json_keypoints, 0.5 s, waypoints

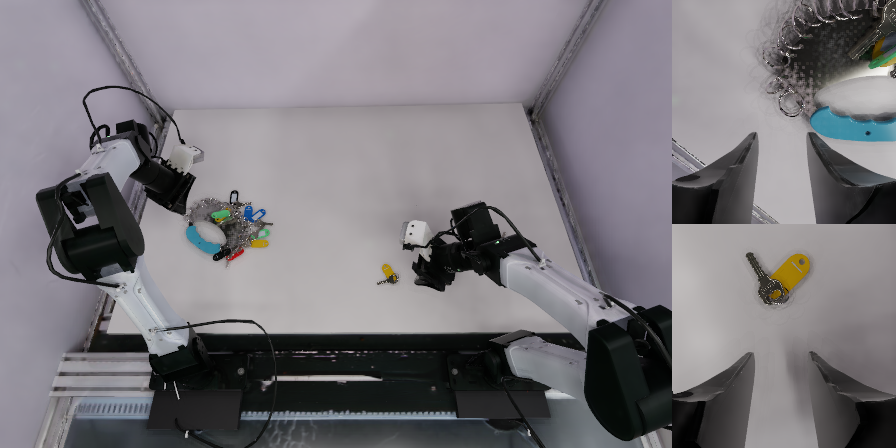R 206 -165 67, 20 65 -73, 96 -28 1, 34. L 387 421 69, 25 -16 -95, -56 -83 -1, 32. Camera -115 -1 853, 49 3 -87, 0 -100 -3
{"right": {"points": [182.1, -243.4, 154.7, 179.8, -157.5, 66.7, 231.6, -172.4, 67.3]}, "left": {"points": [356.9, 440.7, 183.1, 372.7, 399.7, 68.5, 401.5, 442.7, 68.8]}}

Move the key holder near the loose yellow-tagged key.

{"right": {"points": [181.5, -243.0, 153.9, 177.8, -154.5, 68.7, 228.9, -168.0, 68.8]}, "left": {"points": [358.6, 440.7, 190.3, 375.2, 396.1, 77.2, 404.3, 437.8, 76.5]}}
